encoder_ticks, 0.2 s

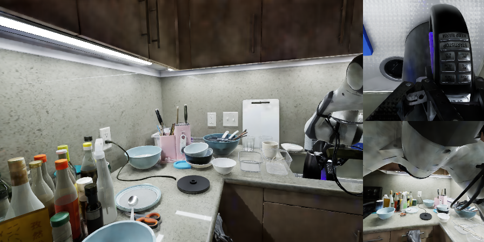R joints -43 48 -14 -92 29 157 -20, 437 -640 16, 22 -28 -93, 81 59 2, 41. Camera 173 464 419, 80 -58 -15, -59 -81 -4
1560,2592,1894,1005,2375,3836,1823,41

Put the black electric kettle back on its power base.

1573,2553,1876,991,2364,3810,1833,1
